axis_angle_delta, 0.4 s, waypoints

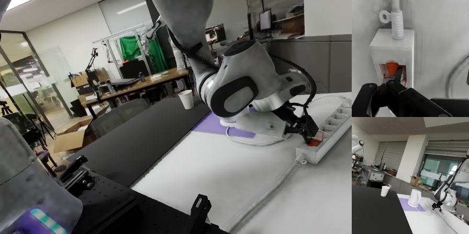R 558 -344 35, 35 -22 -91, 36 93 -8, 88. Camera 26 -420 391, 66 66 -36, 58 -76 -30

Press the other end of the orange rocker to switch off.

position: -0.3 -0.1 2.6; rotation: 0.01 0.96 -0.27 0.1; gripper: 8.7
